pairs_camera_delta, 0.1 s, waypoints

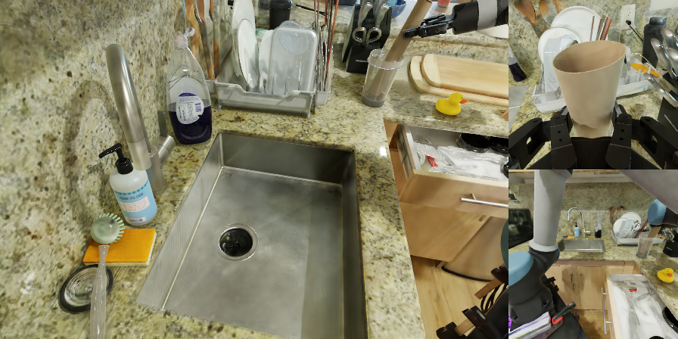R 441 -394 864, -89 5 46, 36 -56 75, 42. Camera 673, 2 -73 -68

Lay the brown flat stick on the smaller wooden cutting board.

position x=+0 y=-11 z=-10 rotation rx=-0.2 ry=+0.1 rz=-0.2 grip=-40
